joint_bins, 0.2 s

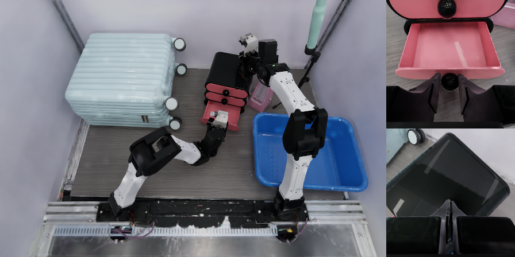R joints 9 115 104 -21 -18 -10, 551 -166 208, 74 44 -50, 50 -86 -2, 0. L joints -57 124 62 45 -39 -10, 369 -82 46, 93 -28 -25, -29 -96 -2, 31. Camera -172 15 956, 50 2 -87, 0 -100 -2

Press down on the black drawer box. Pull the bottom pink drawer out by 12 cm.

128 128 128 128 128 128 0 125 124 122 129 125 126 55
